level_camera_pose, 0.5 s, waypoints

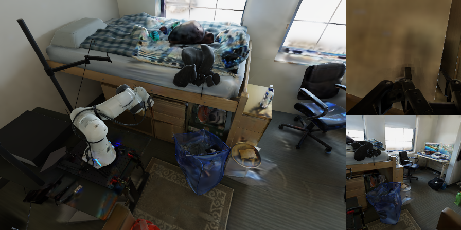R -323 1124 1468, 3 33 94, 1 -94 33, 43. Camera 1799, 0 69 73, 100 0 0
R419781617503533594501406533043

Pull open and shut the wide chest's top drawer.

R421781620503534594501406534042
